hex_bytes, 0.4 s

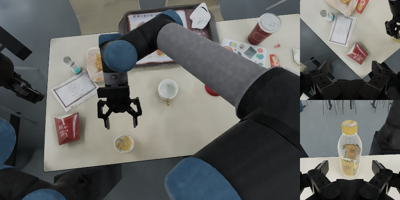R -105 670 66, 6 53 -85, -100 0 -7, 85. L -327 484 150, -2 100 -1, 79 1 -61, 85. Camera 802, -1 97 23, 100 1 0

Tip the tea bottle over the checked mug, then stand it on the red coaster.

7F97F0ADF800800800000800800800800800800000
